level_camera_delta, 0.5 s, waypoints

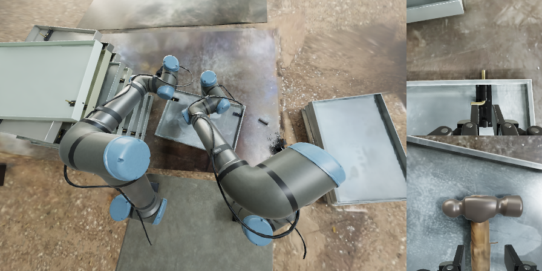R -10 757 361, 0 100 1, 100 0 -8, 46. L -283 739 483, -34 93 11, 30 -1 96, 17. Camera 836, -6 98 21, 100 6 0

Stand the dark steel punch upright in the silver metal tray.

R638485470487582528499 L500500500500500500501
